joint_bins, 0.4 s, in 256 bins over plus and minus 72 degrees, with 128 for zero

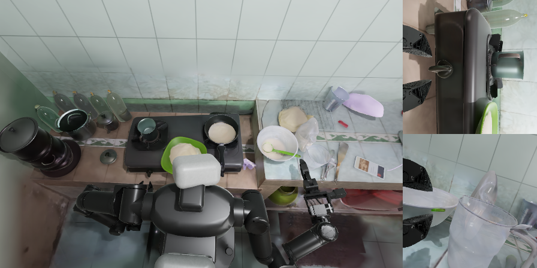R joints 27 -16 -75 -108 -125 68 -18, 304 -541 332, 97 7 -23, -19 -36 -91, 38. L joints -18 67 -115 -97 12 -63 89, 207 320 109, 97 0 -26, 0 -100 0, 38. Camera -128 -41 1395, 47 3 -88, 6 -100 0

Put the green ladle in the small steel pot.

126 128 130 128 130 127 128 105 128 128 128 128 128 128 128 106
